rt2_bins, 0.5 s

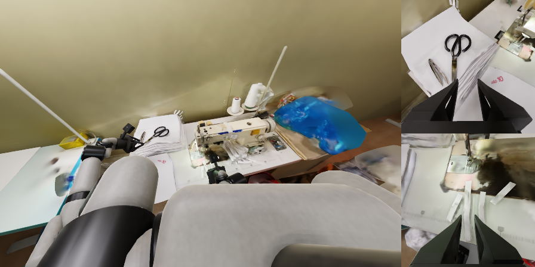R 341 17 32, 52 35 -78, 39 -91 -14, 25. L 475 433 148, 58 -44 -68, -61 -79 -1, 39. Base. Camera 63 61 669, 68 2 -74, 0 -100 -2

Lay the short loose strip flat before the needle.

0 138 86 142 126 118 182 180 128 128 128 128 128 128 143 128 128 128
